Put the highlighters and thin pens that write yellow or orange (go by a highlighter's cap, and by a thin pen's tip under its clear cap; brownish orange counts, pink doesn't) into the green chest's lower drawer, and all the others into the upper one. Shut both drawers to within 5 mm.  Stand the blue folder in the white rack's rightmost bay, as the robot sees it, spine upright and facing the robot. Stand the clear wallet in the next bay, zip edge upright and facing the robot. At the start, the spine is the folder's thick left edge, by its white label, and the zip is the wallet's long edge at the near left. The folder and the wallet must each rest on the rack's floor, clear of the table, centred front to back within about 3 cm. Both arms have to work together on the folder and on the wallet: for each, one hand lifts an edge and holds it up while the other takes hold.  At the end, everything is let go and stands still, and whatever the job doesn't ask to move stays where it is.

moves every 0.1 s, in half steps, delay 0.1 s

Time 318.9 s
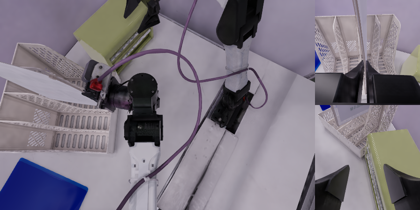C575 R483618350425527439435489575068 L454605287402501522522497598004

L490478509
L494476509
L498478504
L498480504
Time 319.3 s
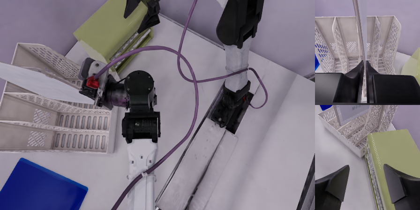C575 R483618350425527439435489575068 L452605288402501520520496598004

L498480504
L498480504
L498482504
L498482504
L499482503
L499480503
L498482504
L498482504
L498482504
L498482504
L498482504
L499484503
L500490500
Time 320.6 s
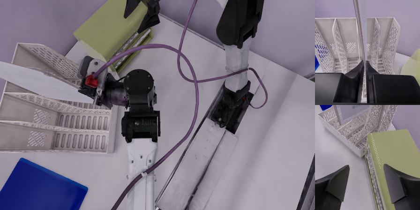C575 R483618350425527439435489575068 L452603289402500520520495598003

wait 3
L500506500
L499512503
L499518503
L499522503500498500497
L499528503
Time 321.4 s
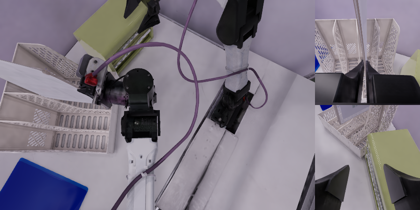C575 R483618350425527439435489575068 L452603289402500520520496598003

L499530503
L501532502
L500534500
L500536500499498498497
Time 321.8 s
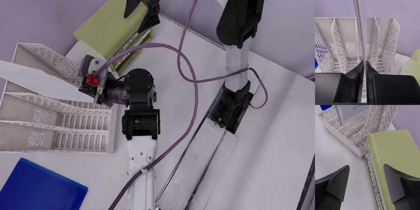C575 R483618350425527439435489575068 L452605289402500519519495598003

L500538500
L500538500
L502540499
L502542499499498498498
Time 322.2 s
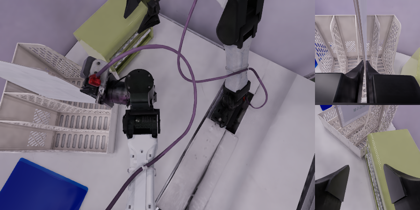C575 R483618350425527439435489575068 L452607290402500519519496598003

L502542499
L502542499
L502544496
L502544496502496499498
